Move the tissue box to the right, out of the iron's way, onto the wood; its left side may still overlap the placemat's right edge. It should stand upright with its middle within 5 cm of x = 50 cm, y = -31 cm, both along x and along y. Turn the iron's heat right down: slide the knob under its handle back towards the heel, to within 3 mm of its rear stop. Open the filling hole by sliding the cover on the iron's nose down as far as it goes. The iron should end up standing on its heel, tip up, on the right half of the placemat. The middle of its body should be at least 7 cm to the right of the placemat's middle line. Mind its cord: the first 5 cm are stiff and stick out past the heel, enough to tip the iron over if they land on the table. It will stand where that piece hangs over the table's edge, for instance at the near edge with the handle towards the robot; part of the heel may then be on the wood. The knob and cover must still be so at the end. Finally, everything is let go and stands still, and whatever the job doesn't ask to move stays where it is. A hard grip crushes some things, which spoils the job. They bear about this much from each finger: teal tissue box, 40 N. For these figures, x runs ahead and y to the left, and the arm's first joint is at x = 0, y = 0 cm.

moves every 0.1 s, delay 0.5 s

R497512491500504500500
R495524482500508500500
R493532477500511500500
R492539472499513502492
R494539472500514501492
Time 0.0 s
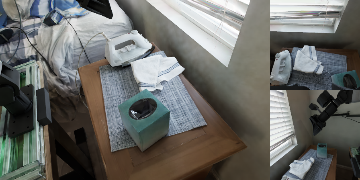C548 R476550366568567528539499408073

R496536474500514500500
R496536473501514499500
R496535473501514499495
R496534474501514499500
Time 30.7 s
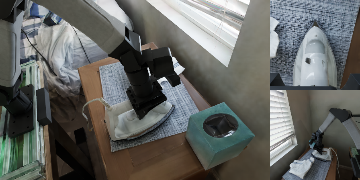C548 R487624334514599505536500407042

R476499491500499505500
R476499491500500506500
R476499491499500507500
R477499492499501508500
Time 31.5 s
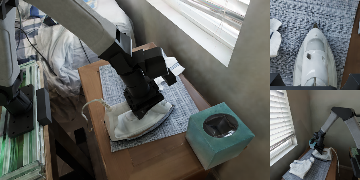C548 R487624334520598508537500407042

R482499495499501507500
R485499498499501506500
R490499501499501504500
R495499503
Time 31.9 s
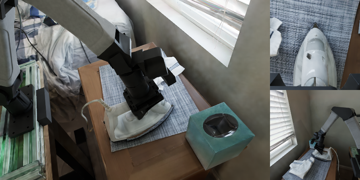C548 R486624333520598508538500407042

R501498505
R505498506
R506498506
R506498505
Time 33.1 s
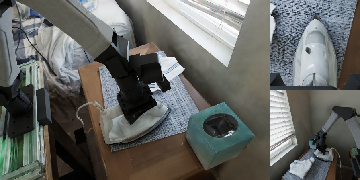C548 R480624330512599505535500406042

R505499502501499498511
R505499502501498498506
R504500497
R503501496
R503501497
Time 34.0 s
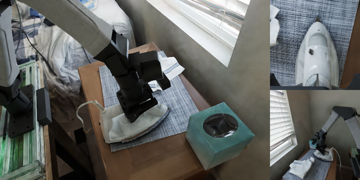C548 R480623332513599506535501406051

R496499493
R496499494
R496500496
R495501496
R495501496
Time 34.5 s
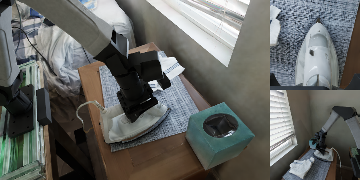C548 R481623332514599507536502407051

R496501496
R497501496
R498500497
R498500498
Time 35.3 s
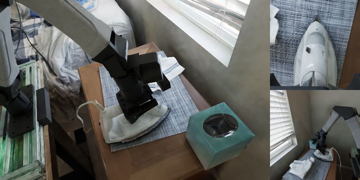C548 R480623331514599507536502407051

R499500499499501500495
hold
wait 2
R497501498499500500506
R495501497
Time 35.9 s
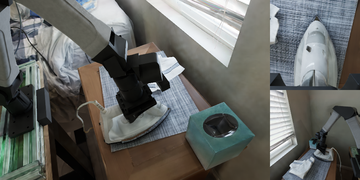C548 R480623331514599508536502407042

R495501497
R494502496
R492503496
R493502496
R495502497
R496502498
R496502498
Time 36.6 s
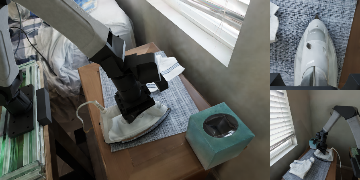C548 R479623330515599507536501407042

R496502498
R496502498
R496502498
R496502498
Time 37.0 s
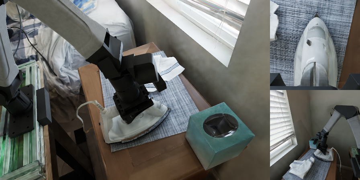C548 R478623330516599507536501407042

R496502498
R496502498
R496502498
R496502498
R496502498
R496502498
R496502498499500502519
R496502498499500502519
R498501500500500501512
R507500506
R512499508503499496500
R512499508503500496500
R512499506502500496500
R520490509502500496500
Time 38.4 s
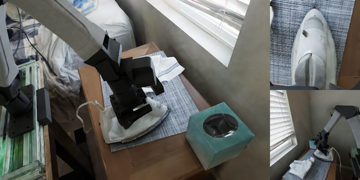C548 R474624327511599504535500406061

R527480511502500496500
R533478514502501496500
R527483513
R516492512502502503500
R507499510502502506500
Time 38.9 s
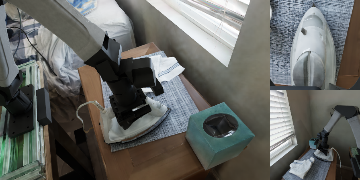C548 R476623328512599504535500406060

R502502509502502506500
R502502508502502505500
R501501507501501504500
R502501506501501504500
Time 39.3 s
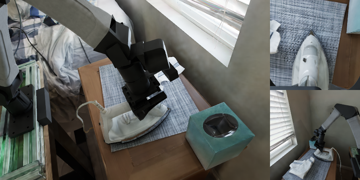C548 R490616331522597505536497407060

R502501506501501503500
R503501505501501503500
R502502505501501503500
R500502505501502503500
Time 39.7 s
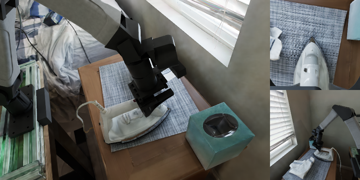C548 R493616333520598506536499407060

R497502504501502503500
R495502503501501504500
R495502502501501503500
R496502502501501503500
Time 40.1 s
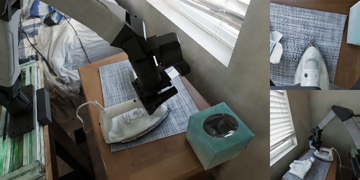C548 R496616334520598506536499407060

R495502502501501503500
R496502502
R497502501
hold
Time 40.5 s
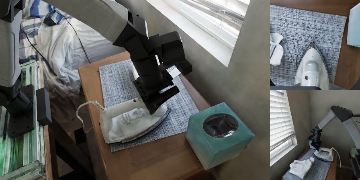C548 R496615334519598506536499407060

hold
hold
hold
R513499506
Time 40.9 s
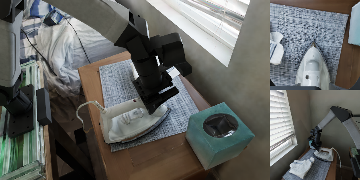C548 R495616335517598507535501406060

R524498511
R534497515
R532497515499500500500
R517498509
R502500502498501503500
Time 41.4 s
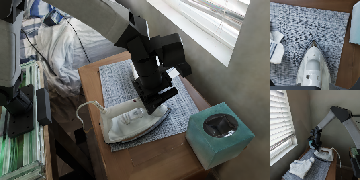C548 R495616335516598507535501406060

R492502497498502504500
R492503495498501503460
R496502495498501501460
R497502495498501501460
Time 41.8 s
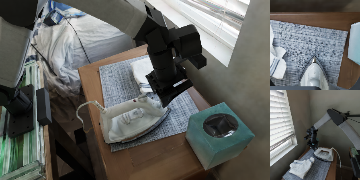C548 R509615341520598508536501407060

R497502496498501501476
R497502496
R497502497
R498502498
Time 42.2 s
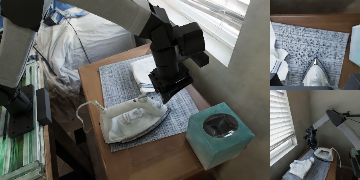C548 R508615341518598508536501407013

R498502499
R498505500
R497509500
R497511499
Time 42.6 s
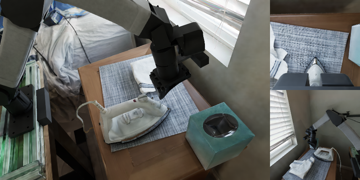C548 R507615341518598507535500406000

R500512499
R504508500
R505505501
R507508502
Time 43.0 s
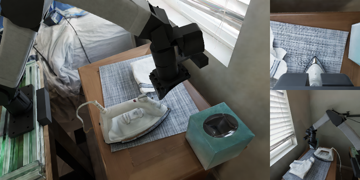C548 R506616340516599506535501406000

R510512503
R511514503
R511513502
R509511502
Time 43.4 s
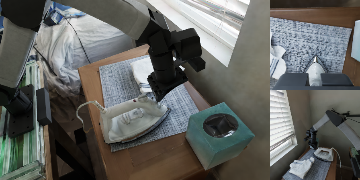C548 R505618340516599506535500406000

R506507501
R506507501
R506507501
R507509502
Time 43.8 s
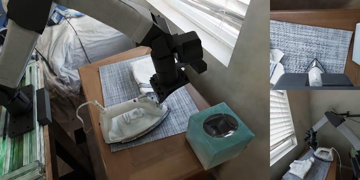C548 R508621341517598507535500406000

R506509502
R505507501
R505507501
R505507500
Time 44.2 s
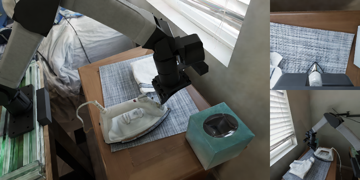C548 R509623341517598507535500406000

R504507501
R504507501
R504507501
R504507501
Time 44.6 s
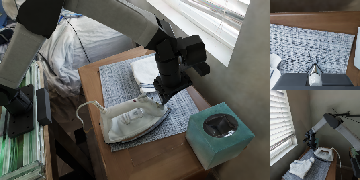C548 R509624342516598507535500406000

R504507501
R504507501
R504507501
R504507501
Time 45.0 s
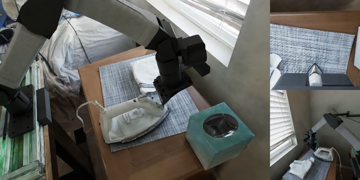C548 R509624342516598507535501406000

R504507501
R504507501
R505501501
R506495501
R507489502
R508484502
R508484502500499498540
R505484502500499498540
R503486502500499499540
R501488502500499499530
R502488502500499499513
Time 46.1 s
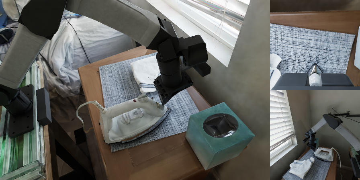C548 R510624342515599506534501406000

R502488502500499499506
R503488502
R503489502
R503491501
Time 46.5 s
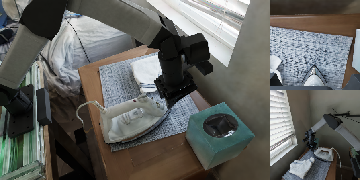C548 R511623342516599506534500406057

R502493500
R503493500
R493494496499500503500
R483496492497500508500
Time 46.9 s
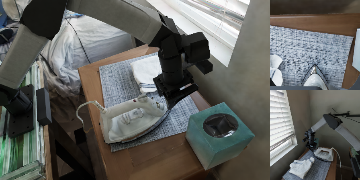C548 R511622342515599506535500406059

R475497489495500511500
R473499488495500512500
R475501488495500511500
R482501491496500508500
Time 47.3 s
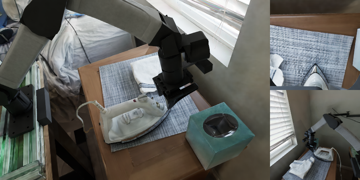C548 R510622342514599506535501406059

R485502492497500507500
R487503492497500507500
R487504492498500506500
R488505493498499506500
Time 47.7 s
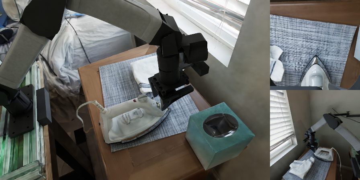C548 R504621340504600502535500406059

R487506493498499506500
R486507493498499507500
R487508493498500507500
R489508494498500506500
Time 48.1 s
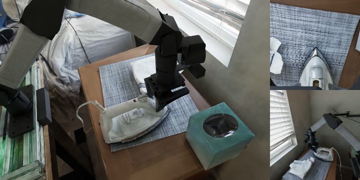C548 R500620339499600499535500406059

R492509495499500504500
R495509496499500503500
R496509496
R496509496
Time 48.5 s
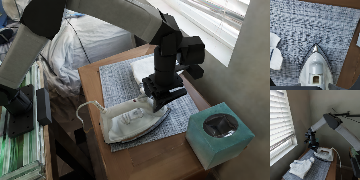C548 R498619338495600498535500406059

R496509496
R496509497
R496509497
R496508497
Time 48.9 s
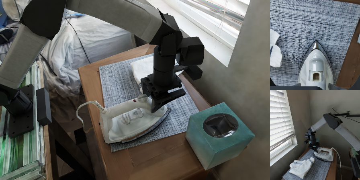C548 R497619337493600497535499406059

R497506498
R499503499
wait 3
R498502499500499500493
R497504497501499501493
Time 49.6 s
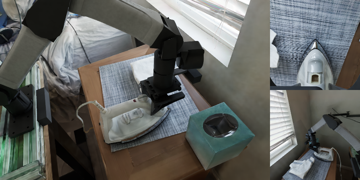C548 R496621337491600497535500406059

R498503497501499501460
R500501498501499500460
R501500500501500500460
R501500499500500499468
R501500499500500499468
R501500499500500499468
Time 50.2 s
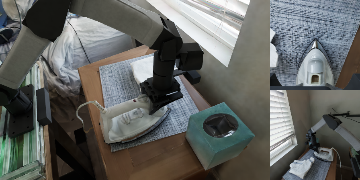C548 R495622336490599497536500407040

R499487501
R498473503
R497460505500499499490
R497447508
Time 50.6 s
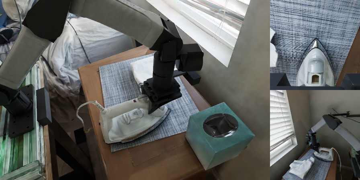C548 R495622336490599497536501407033

R495435509501499497490
R494423510501499497490
R498430511501499495490
R494433509504499490490
R487437507506499485490
R478442501508499480490
R475448499510499477490
R480456498512500474490
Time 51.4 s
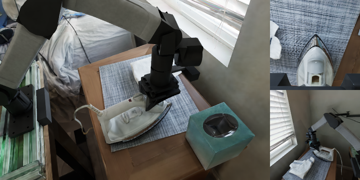C548 R493613336489599496536500407032

R485463497513500472490
R490470498512500472490
R493474500511499474490
R497477502510499477490
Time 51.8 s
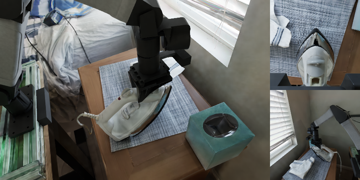C548 R485603335501600500537499407032

R504479504508498482490
R506480505508498484490
R507481505508498484490
R506482505508498484490
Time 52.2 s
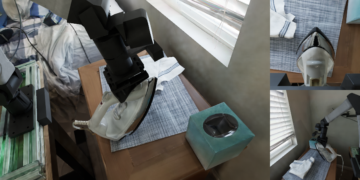C548 R475598332521597508536500407032

R506482506507498484490
R507482506507498485490
R507483506507498485490
R508483506507498486490
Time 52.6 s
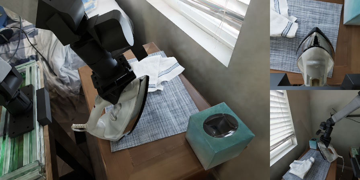C548 R471597330530595512536500407032

R510483507506498487490
R512483508505498489490
R513483508505498490490
R513483508505499491490
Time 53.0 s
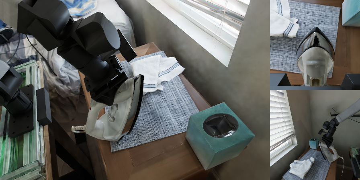C548 R469597329537592514536500407032

R513483508505499491490
R513483508505499491490
R513484508504499491490
R513484508504498492490
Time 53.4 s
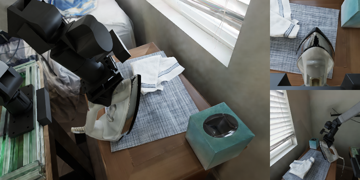C548 R468597329540590515536500407032

R513486505502499492490
R513488501500500493490
R512491499499501495490
R509493498499501496490
R507495498
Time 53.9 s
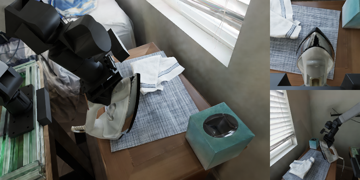C548 R468596330541589519537503407032

R505495498
R505496498
R505496498
R505496498
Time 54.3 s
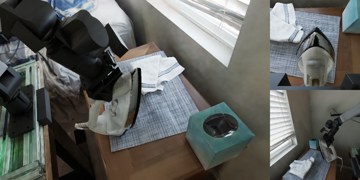C548 R470594331545587520537503407032

R504497498
R502498498
hold
R499501498
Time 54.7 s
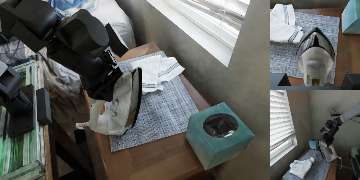C548 R470594331545587520537503407032

R499501499
hold
hold
hold
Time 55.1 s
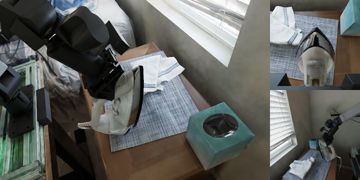C548 R471593331547586520537502407032

hold
R503503501500500499490
R506505503501500498490
R508507504501500497490
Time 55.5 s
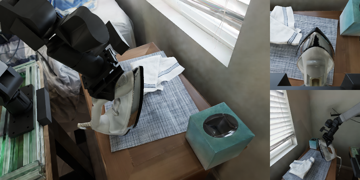C548 R471593330547586519536501407032

R508508504501500497490
R504512504
R500517503
R496521503
R494524503501499504490
R493522503501499504490
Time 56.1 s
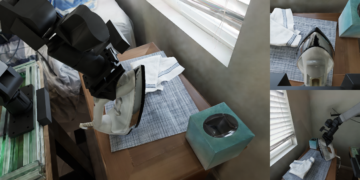C548 R474592331551584519536499407032

R494520503501499504490
R494517503501499503490
R495516502501499503490
R495516503501499503490
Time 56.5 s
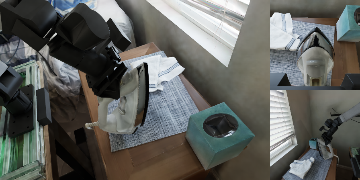C548 R475593331553583519536499407032

R494516503501499504490
R493514503501499504490
R494509502501499503490
R496504502
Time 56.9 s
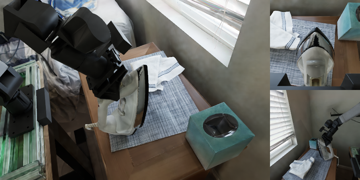C548 R475594331552583519536499407032

R496504502
R496504501
R495504501
R495504501
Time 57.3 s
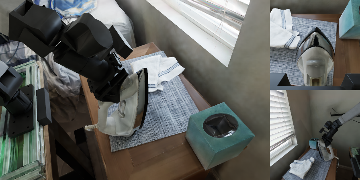C548 R475596331551584519536500407032

R495504501
R495504501
R495504501
R495504501
